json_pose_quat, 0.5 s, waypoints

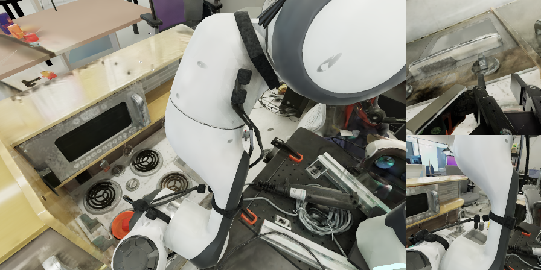R 406 388 47, 22 -5 -98, 31 95 2, 37. Camera 204 388 755, 46 -47 -75, -71 -70 0
{"arm": {"position": [0.406, 0.388, 0.047], "rotation": [0.111, 0.155, 0.982, -0.006], "gripper": 0.037}}

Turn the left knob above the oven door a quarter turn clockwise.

{"arm": {"position": [0.407, 0.390, 0.046], "rotation": [0.109, 0.156, 0.982, -0.002], "gripper": 0.036}}
